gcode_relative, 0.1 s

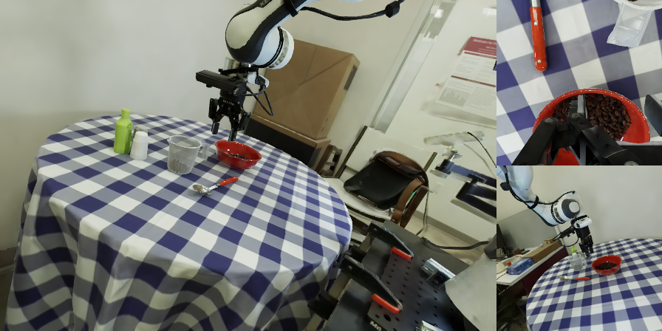R 669 -46 103, -3 -2 -100, 99 12 -3, 57. Camera 200 500 314, 50 -79 -36, -74 -61 30

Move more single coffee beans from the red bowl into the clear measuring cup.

G91 G1 X-2.3 Y-11.8 Z-4.6 A0.0 B0.0 C0.0 S56.8
